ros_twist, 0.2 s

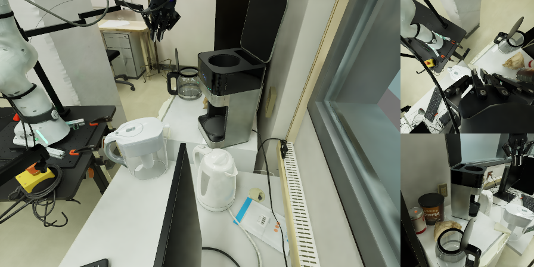R 531 21 431, -33 21 -92, 80 58 -15, 17. Camera 669 -717 645, 1 75 -66, 100 -1 0

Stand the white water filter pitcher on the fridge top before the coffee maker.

twist: {linear: {x: -0.177, y: 0.016, z: -0.151}, angular: {x: -0.31, y: 0.42, z: 1.31}}
gripper: {position: 0.023}
